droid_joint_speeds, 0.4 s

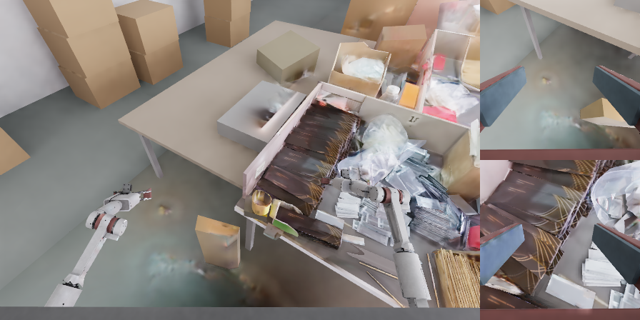R joints 111 -80 -86 -77 13 54 -2, 697 -397 171, 70 -1 -72, -7 -100 -6, 78. L joints -81 -88 101 -103 14 46 -19, 648 411 159, 75 3 -66, 3 -100 0, 78. Torso joints 644. Base. Camera 115 -2 955, 66 0 -75, 0 -100 0

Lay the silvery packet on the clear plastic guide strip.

[0.11, -0.06, 0.13, 0.14, -0.23, 0.23, 0.65, 0.00, 0.00, 0.00, 0.00, 0.00, 0.00, 0.00, 0.00, 0.00, 0.000, 0.000, 0.000, 0.000]
